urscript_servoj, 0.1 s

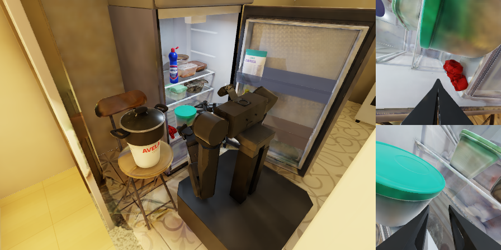R joints -16 13 -11 -96 11 57 6, 507 -175 490, 77 62 -14, 59 -62 52, 39. L joints -2 -2 -23 117 -65 -27 -28, 418 62 472, 98 -14 -16, -20 -30 -93, 0. Camera -443 701 1224, 63 -53 -56, -64 -77 0
servoj([-0.2874, 0.2219, -0.1854, -1.6706, 0.1944, 1.0008, 0.1053]) # right
rq_move(155) # right
servoj([-0.0291, -0.0370, -0.4071, 2.0500, -1.1378, -0.4637, -0.4804]) # left
rq_move(255) # left

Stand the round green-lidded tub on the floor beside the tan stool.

servoj([-0.2909, 0.2230, -0.1886, -1.6708, 0.1921, 1.0014, 0.1087]) # right
rq_move(152) # right
servoj([0.0359, -0.0316, -0.4149, 2.0030, -1.1297, -0.4439, -0.4463]) # left
